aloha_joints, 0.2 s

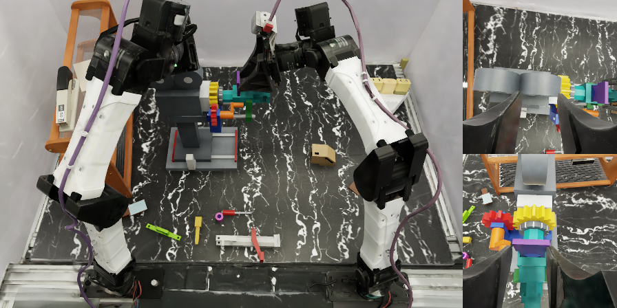R joints 21 116 124 -45 -64 -35, 401 1 319, 1 96 -27, 100 -1 1, 37. L joints -33 104 143 -74 -29 -26, 380 134 406, 86 2 -51, 9 -99 11, 37. Camera -172 -4 921, 52 4 -85, 2 -100 -4
[-0.575, 1.822, 2.499, -1.295, -0.509, -0.462, 0.42, 0.363, 2.024, 2.157, -0.782, -1.117, -0.603, 0.42]

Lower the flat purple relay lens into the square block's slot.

[-0.575, 1.822, 2.499, -1.295, -0.509, -0.462, 0.42, 0.359, 2.015, 2.085, -0.725, -1.124, -0.596, 0.00]
